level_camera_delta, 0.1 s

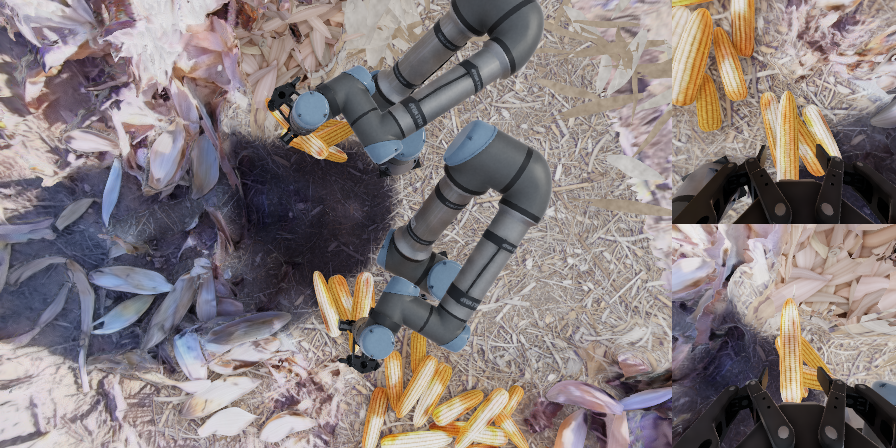R -94 1257 337, -15 98 14, 69 0 72, 78. L 82 1323 -231, -6 100 -5, -98 -5 18, 78. Camera 1469, 1 100 5, 100 -1 0

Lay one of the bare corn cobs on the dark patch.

R500500500500500500499 L500538508513502498499
